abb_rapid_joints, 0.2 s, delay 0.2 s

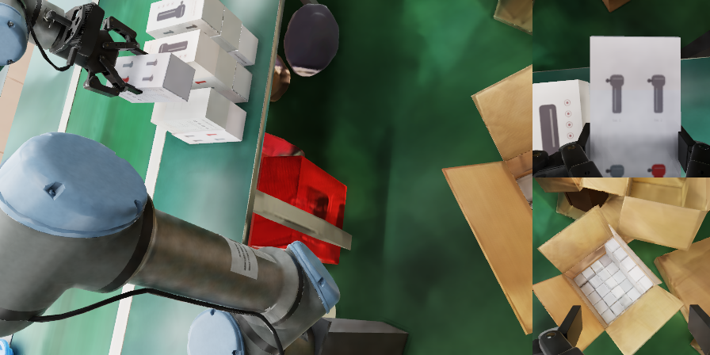R joints -72 -53 -113 -78 82 14, 368 -309 1148, 46 0 -89, 2 -100 1, 88. L joints -31 -97 -88 -96 81 140, 400 584 1019, 4 -23 -97, -99 -16 0, 68. Camera 205 -175 1584, 10 57 -81, 34 -79 -51
T_ROB_R: MoveAbsJ [-72.1,-53.2,-112.7,-77.7,82.0,13.8], vmax, fine, tool0;
T_ROB_R: g_MoveTo 87.6;
T_ROB_L: MoveAbsJ [-30.8,-96.8,-87.6,-96.2,81.1,140.1], vmax, fine, tool0;
T_ROB_L: g_MoveTo 67.8;

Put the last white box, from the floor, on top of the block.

T_ROB_L: MoveAbsJ [-28.2,-97.9,-86.6,-96.1,80.3,137.8], vmax, fine, tool0;
T_ROB_L: g_MoveTo 67.6;
